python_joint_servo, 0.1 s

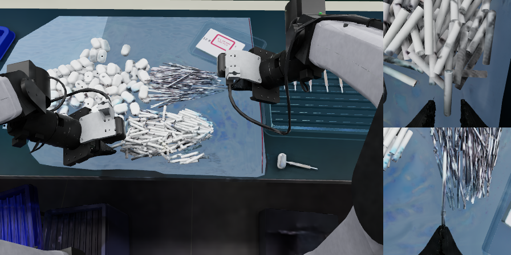R joints -1 107 72 -39 -32 -91, 390 -95 59, 22 52 -83, 97 0 26, 1. L joints 18 97 50 -46 29 96, 263 179 16, 10 -48 -87, -98 -21 0, 24. Camera 60 -10 557, 42 2 -91, 2 -100 -1
right.servo_j([-0.009, 1.874, 1.249, -0.688, -0.552, -1.586])
right.gripper.move(0.001)
left.servo_j([0.313, 1.691, 0.875, -0.805, 0.503, 1.676])
left.gripper.move(0.024)

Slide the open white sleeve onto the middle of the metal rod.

right.gripper.move(0.000)
left.servo_j([0.307, 1.695, 0.869, -0.796, 0.503, 1.668])
left.gripper.move(0.025)
